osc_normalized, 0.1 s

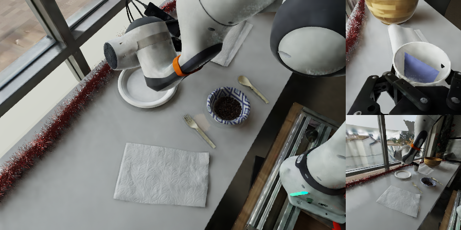R 547 -193 121, -18 -87 -46, -98 20 2, 82. Camera 260 346 735, 25 -37 -90, -84 -55 0

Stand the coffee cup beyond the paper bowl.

[-0.061, 0.056, 0.002, 0.000, 0.000, 0.000, -0.87]
